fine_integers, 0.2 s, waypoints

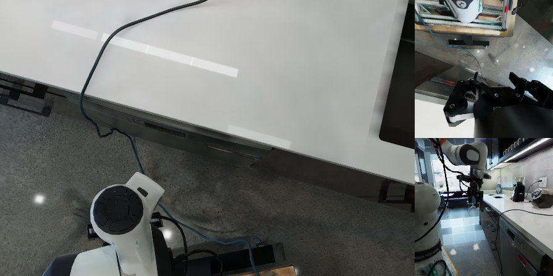R 293 95 149, -11 16 -98, -1 99 17, 88. Camera 327 -85 1074, 14 -3 -99, -17 -99 0
29312,9499,14919,303,-30183,-2532,8775

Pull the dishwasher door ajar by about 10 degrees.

29508,8487,13121,-161,-28786,-10,8840
